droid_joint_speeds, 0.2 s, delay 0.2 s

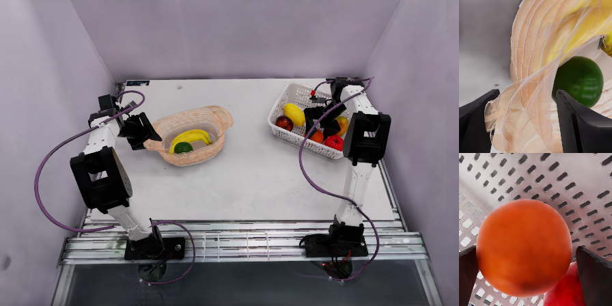R joints -7 133 113 -71 -23 -19, 417 -298 49, 2 38 -93, 22 -90 -37, 83. L joints 18 99 76 -46 28 -9, 366 332 118, 43 -36 -83, 25 -83 49, 51. Camera -180 34 949, 51 1 -86, -1 -100 -2

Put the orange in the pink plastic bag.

[0.01, 0.01, -0.09, 0.09, 0.00, 0.01, 0.00, 0.00, 0.00, 0.00, 0.00, 0.00, 0.00, 0.86]
